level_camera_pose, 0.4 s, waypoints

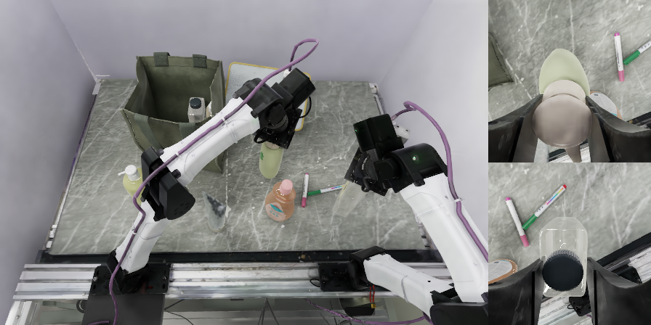R 324 637 336, 29 82 49, 88 -2 -48, 44. L 105 634 451, 23 86 45, 90 -1 -44, 45. Camera 852, 3 86 51, 100 -4 0
R581659334529582549588498452044 L526658363523586545590499456045

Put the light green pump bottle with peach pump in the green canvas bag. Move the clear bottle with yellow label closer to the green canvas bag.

R581656336528580553587501451000 L528657365525584549590498457000
